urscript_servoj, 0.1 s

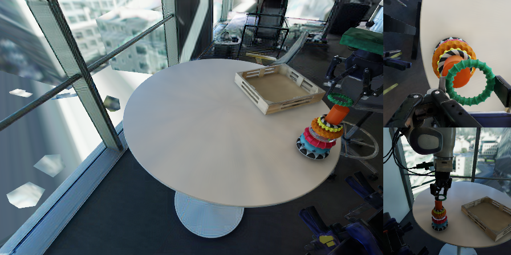R joints -14 -3 2 -140 8 133 63, 452 -74 217, -4 10 -99, 98 20 -2, 64. Camera 283 505 537, 61 -33 -72, -48 -88 0
servoj([-0.2376, -0.0555, 0.0379, -2.4455, 0.1320, 2.3248, 1.0974])
rq_move(70)

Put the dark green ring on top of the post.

servoj([-0.2433, -0.1038, 0.0216, -2.5029, 0.1787, 2.3341, 1.0131])
rq_move(185)
